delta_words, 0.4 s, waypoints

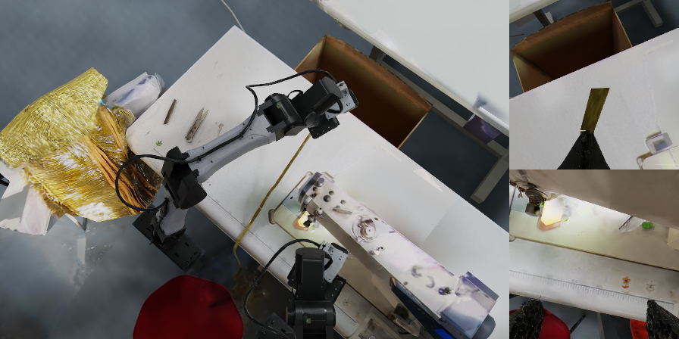R 151 1123 109, 27 87 42, 86 -2 -50, 69. L 184 1085 489, 51 77 40, 45 16 -88, 1. Camera 1341, 0 95 30, 100 0 0

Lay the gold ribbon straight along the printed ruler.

R left 42 down 33 away 19 tipaway 6 cw 4 tipright 2 close 7 L right 10 up 76 away 14 tipaway 16 cw 6 tipright 10 close 1
